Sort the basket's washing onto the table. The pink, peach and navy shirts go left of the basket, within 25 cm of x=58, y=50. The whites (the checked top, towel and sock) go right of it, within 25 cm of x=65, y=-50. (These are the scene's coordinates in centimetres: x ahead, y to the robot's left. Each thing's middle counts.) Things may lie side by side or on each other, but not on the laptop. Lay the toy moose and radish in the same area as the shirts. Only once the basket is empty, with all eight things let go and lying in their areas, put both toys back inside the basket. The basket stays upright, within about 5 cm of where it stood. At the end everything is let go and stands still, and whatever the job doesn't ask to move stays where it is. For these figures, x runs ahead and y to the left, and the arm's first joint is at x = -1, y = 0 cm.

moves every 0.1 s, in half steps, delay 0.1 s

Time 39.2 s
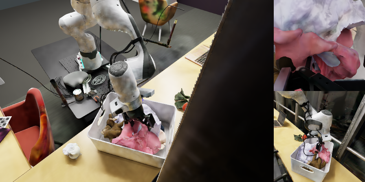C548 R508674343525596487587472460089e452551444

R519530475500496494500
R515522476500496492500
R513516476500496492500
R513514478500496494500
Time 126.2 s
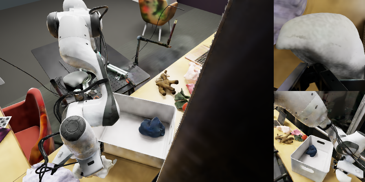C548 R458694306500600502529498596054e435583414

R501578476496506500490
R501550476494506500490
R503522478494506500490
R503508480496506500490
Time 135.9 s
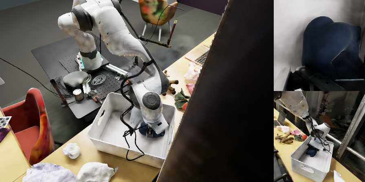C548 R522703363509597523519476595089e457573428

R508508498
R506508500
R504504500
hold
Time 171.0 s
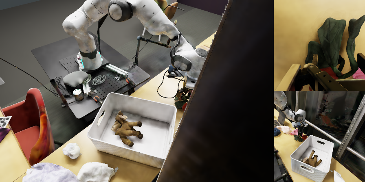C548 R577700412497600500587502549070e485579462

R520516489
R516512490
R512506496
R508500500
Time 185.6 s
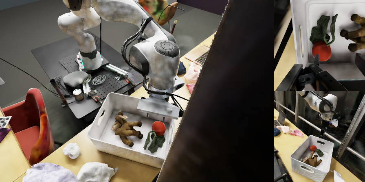C548 R522651346499600499403500525066e448554437

R498490510
R500496506
R498502504
R498506504
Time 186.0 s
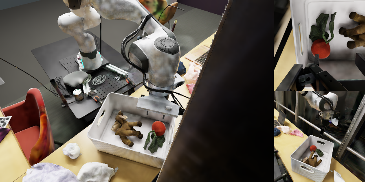C548 R522649347500600500403500525066e448554438

R498506502
hold
hold
hold
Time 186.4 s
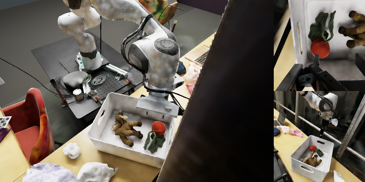C548 R521650348500600501403499525066e448553438

hold
hold
hold
hold
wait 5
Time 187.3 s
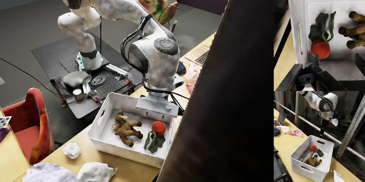C548 R521650347500600500403500525066e448553438

hold
hold
hold
hold
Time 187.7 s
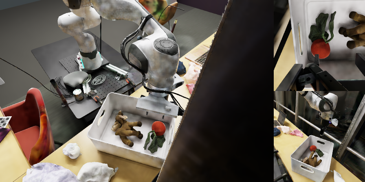C548 R521650347500600500403500525066e448553438

done
